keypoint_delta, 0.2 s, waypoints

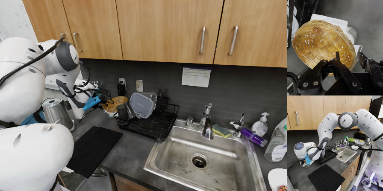R -346 569 939, 40 83 40, -87 47 -11, 48. Camera 808, -3 46 89, 100 6 0

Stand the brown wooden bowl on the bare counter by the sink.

R498500500499501499499501498
